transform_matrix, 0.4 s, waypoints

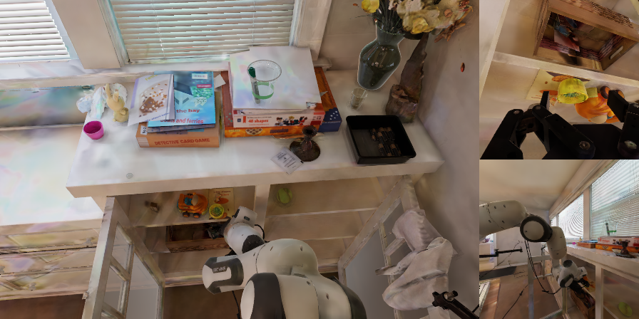R 727 -119 64, 65 7 -76, -10 99 1, 80. Camera 229 1 1135, 56 -21 -80, -33 -94 1
matrix: -0.754 -0.103 0.649 0.727 -0.073 0.995 0.072 -0.119 -0.653 0.007 -0.758 0.064; gripper: 0.080

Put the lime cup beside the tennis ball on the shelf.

matrix: -0.743 -0.107 0.660 0.735 -0.079 0.994 0.073 -0.118 -0.664 0.002 -0.747 0.067
